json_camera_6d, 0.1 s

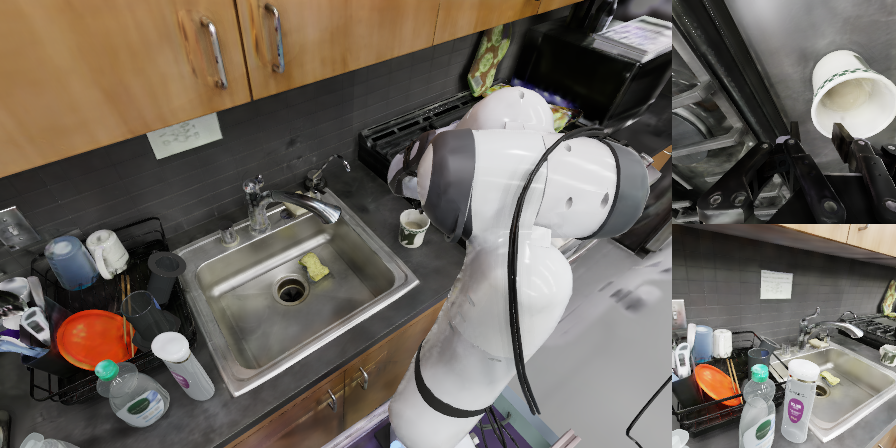R 261 -44 1062, -1 44 90, -97 20 -12, 39. Camera 972, 0 -69 -72
{"arm": {"position": [0.261, -0.044, 1.062], "rotation": [0.234, 0.875, -0.424, -0.972, 0.204, -0.115], "gripper": 0.039}}

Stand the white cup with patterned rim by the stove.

{"arm": {"position": [0.262, -0.066, 0.997], "rotation": [0.225, 0.878, -0.423, -0.972, 0.173, -0.158], "gripper": 0.076}}
